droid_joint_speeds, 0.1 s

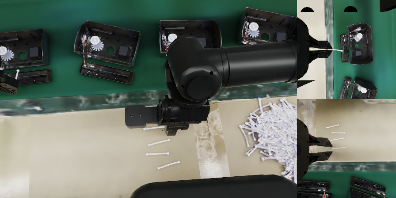R joints -74 -24 89 -114 -108 86 -35, 262 -28 33, -1 4 -100, 100 -1 -1, 21. L joints -101 75 -107 -86 135 74 42, 395 428 84, 0 1 -100, -2 -100 -1, 4. Camera 149 43 778, 25 -2 -97, -8 -100 0

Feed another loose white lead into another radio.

[-0.14, 0.13, 0.18, 0.01, 0.00, -0.08, 0.05, 0.80, 0.00, 0.00, 0.00, 0.07, -0.08, 0.03, -0.07, 1.00]
